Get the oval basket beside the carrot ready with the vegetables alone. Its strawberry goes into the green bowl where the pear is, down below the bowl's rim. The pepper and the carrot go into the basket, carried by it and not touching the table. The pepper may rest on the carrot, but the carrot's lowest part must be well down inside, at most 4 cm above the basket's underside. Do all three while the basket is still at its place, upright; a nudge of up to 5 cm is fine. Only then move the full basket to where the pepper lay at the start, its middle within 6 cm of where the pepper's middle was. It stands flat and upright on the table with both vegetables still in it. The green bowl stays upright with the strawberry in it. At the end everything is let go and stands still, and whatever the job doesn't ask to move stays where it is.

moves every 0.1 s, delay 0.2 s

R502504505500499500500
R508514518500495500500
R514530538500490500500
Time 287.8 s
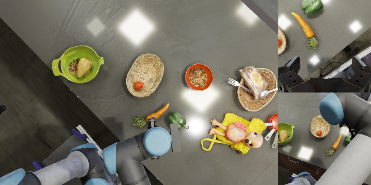C583 R515762241500600499508499400085

R518551562500484500500
R516573586500478500500
R506593605500473501500
R500578586500478501500
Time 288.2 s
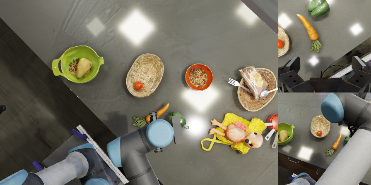C583 R518767249500600499515499401085

R486589593500476501500
R471596595500474501500
R473578575500480501500
R461585576500478501500
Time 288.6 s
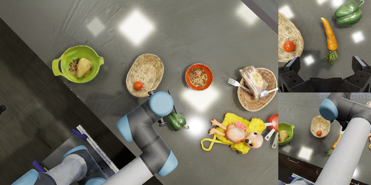C583 R520787272500600499534499406085

R453585570500479501500
R450582563500480500500
R455569549500484500500
R466549532500489500500
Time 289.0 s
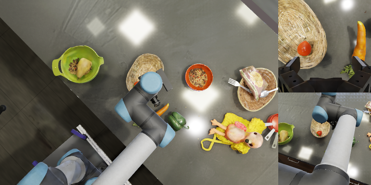C583 R512807291500600500551500414085

R478531518500493501500
R487518508499496501500
R493510503
R496506500
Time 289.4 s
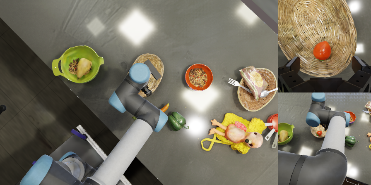C583 R503819301501600501560500420085

R497504499
R498503499
R498502499
R499502499
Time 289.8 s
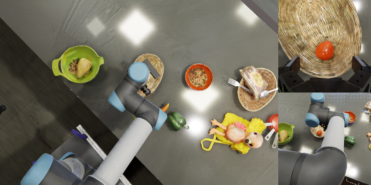C583 R502821302500600500561500421085

hold
hold
hold
hold
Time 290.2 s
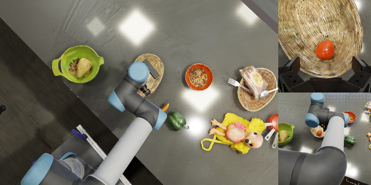C583 R502822301500600499561500421085

hold
R500505500501500500467
R500511500501500500467
R500516501501500500467
R500520501
R500517501500500500474
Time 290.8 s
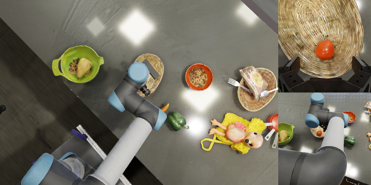C583 R502823301500600500561500421081

R500516501500500500489
R500516501
R500515501
R500515501
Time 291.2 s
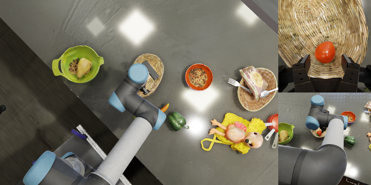C583 R502827301499600500561500421052

R500514501
R500513501
R500512501
R500511501
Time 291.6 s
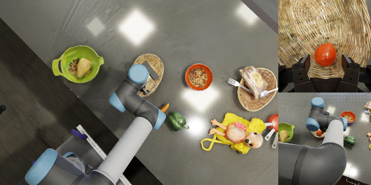C583 R502831301499600500561500421052

R500510501
R500509501
R500508501
R500508501
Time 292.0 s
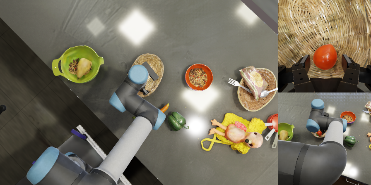C583 R502833301499600500561500421052

R500507501
R500506501
R500505501
R500505501
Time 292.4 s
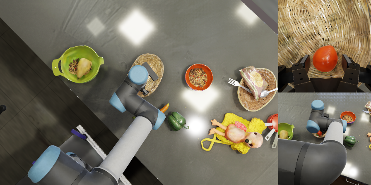C583 R502835301499600500561500421052

R500505501
R500504501
R500504501
R500504501
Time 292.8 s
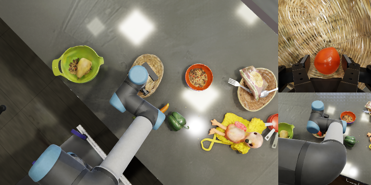C583 R502836301499600500561500421052

R500504501
R500504501
R500504501
R500504501
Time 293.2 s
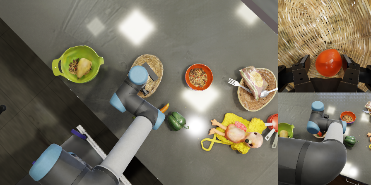C583 R502837302499600500561500421052

R500503501
R500503500
R500501500500501499460
R500500500500501499460
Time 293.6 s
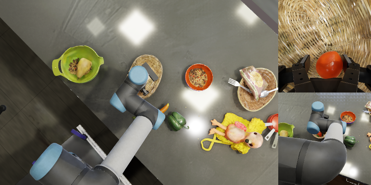C583 R502838302499600500561500421052

R500500500500500500460
hold
R500500501500500500460
R500500501500500500463
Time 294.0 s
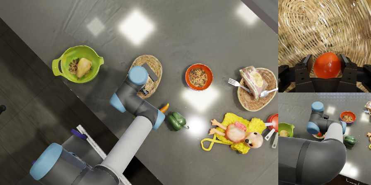C583 R502838301500600500561500421041

R500500501500500500463
R500500501500500500463
R500494501
R500488501
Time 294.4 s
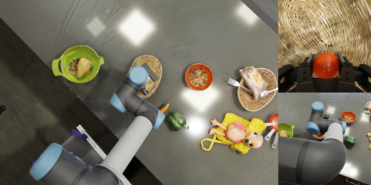C583 R502838302500600500561500421037

R500482501
R500477501
R500474501
R500473501
R501472501
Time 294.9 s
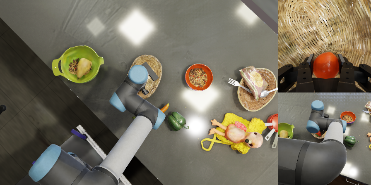C583 R501836301499600499561500421037

R501472501
R501472501
R501472501
R501475501
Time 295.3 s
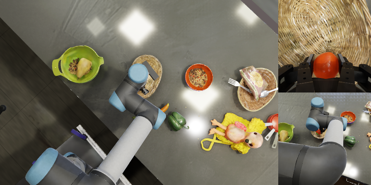C583 R501830302499600499561500421037

R501479501
R501485501
R501489501
R501493501
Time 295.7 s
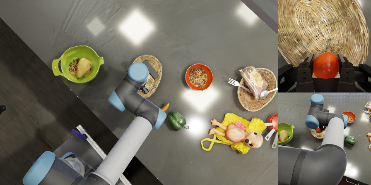C583 R501825302499600499561500421037

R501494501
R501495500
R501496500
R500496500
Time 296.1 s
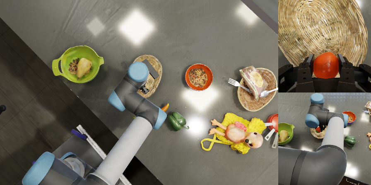C583 R501824302499600499561500421037

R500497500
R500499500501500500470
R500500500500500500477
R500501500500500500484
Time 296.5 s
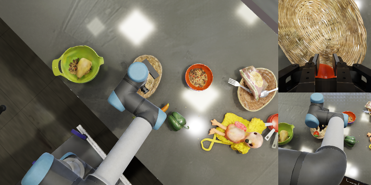C583 R501823302500600500561500421020

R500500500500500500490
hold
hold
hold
